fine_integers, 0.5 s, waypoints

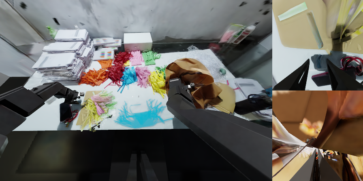R 539 -430 26, -8 -83 -55, -100 10 0, 4. L 464 528 24, 1 -4 -100, -98 -18 0, 50. Base. Camera 218 27 641, 49 0 -87, 0 -100 0
53857,-42968,2562,15295,-16829,8241,378,46401,52823,2365,23939,-19944,577,5029,0,0,0

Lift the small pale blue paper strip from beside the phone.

54034,-42668,2605,15372,-16850,8227,0,46301,52654,1557,23922,-19920,516,4989,0,0,0
